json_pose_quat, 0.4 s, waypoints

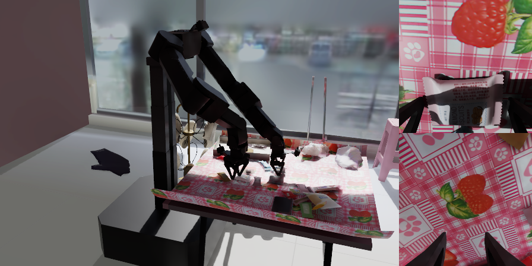R 461 -289 97, -1 1 -100, 44 90 0, 42. L 615 2 14, 14 1 -99, 4 -100 -1, 93. Base. Camera 749 -1611 778, -30 89 -34, 95 32 0
{"right": {"position": [0.461, -0.289, 0.097], "rotation": [0.008, -0.226, -0.974, -0.003], "gripper": 0.042}, "left": {"position": [0.615, 0.002, 0.014], "rotation": [0.005, -0.997, -0.018, -0.071], "gripper": 0.093}, "base": [0.000, 0.000, 0.000]}

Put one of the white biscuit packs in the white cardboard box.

{"right": {"rotation": [0.007, -0.226, -0.974, -0.003]}, "left": {"position": [0.616, 0.003, 0.013], "rotation": [0.004, -0.997, -0.021, -0.072], "gripper": 0.079}}
